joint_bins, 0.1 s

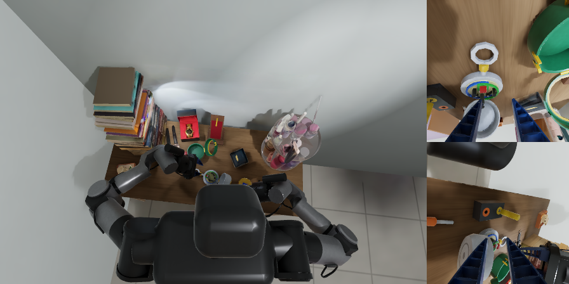R joints 4 -57 27 -125 -80 53 107, 188 -73 111, 0 73 -68, -16 67 72, 25. L joints -36 50 -49 -107 71 60 -38, 312 64 82, 2 -48 -88, 98 -16 11, 39. Camera 70 10 1239, 32 -1 -95, 1 -100 1

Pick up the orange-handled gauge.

136 128 122 134 114 126 140 65 128 128 128 128 128 128 128 100
